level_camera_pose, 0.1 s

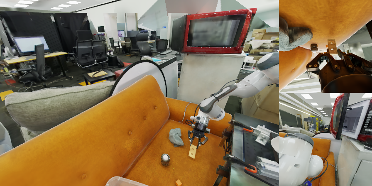R 359 733 507, -50 52 -69, 75 -14 -65, 39. Camera 884, -2 49 87, 100 4 0
R590683377450552431575486435039

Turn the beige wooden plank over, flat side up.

R588683376448550431579499439000
